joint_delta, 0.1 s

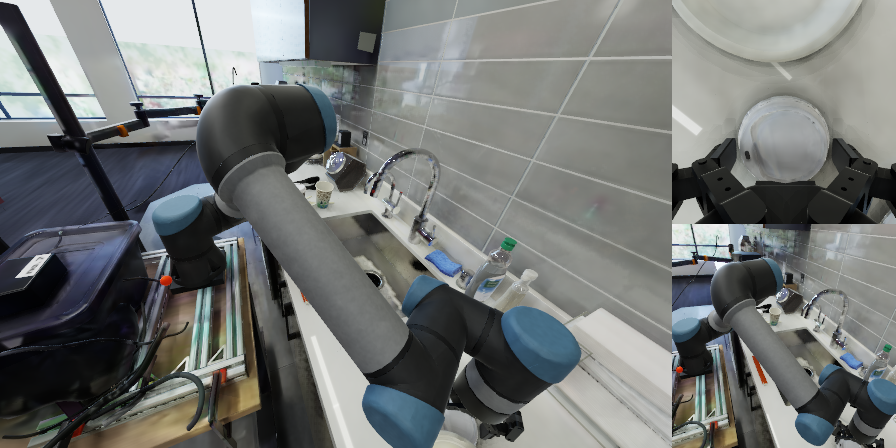R joints -239 -43 77 -124 -90 -104, 498 -559 23, 0 -1 -100, 71 -70 0, 85. Camera 201 -607 565, 31 77 -56, 94 -34 5

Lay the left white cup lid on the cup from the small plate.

R499506502494500500501
